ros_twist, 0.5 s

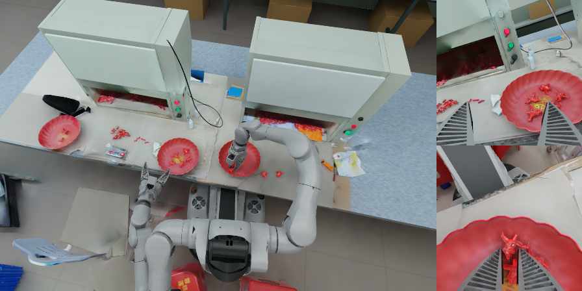R 446 -18 23, -17 9 -98, 48 87 0, 23. L 361 391 147, 92 3 -38, -10 -95 -30, 119. Camera -118 33 1321, 48 3 -88, 8 -100 0

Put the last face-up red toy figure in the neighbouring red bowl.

right_twist: {linear: {x: -0.004, y: 0.002, z: -0.006}, angular: {x: -0.10, y: -0.20, z: 0.02}}
right_gripper: {position: 0.024}
left_twist: {linear: {x: 0.000, y: 0.000, z: 0.000}, angular: {x: 0.00, y: 0.00, z: 0.00}}
left_gripper: {position: 0.119}
